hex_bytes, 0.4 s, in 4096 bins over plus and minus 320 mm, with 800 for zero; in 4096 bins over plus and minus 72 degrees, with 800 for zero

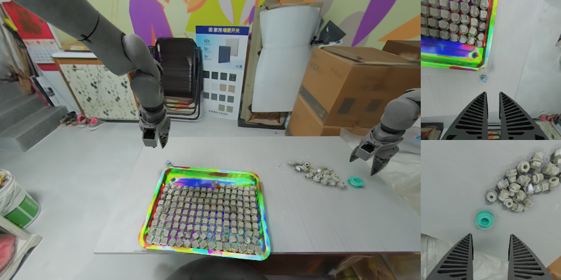R 654 545 499, 27 95 17, -45 -3 89, 75. L -216 456 537, -17 93 33, -98 -15 -9, 25. Base. Camera 654, 0 63 78, 100 0 0

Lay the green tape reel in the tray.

79B7B58018267CB7CC5DA800800800800800800CBA800800800
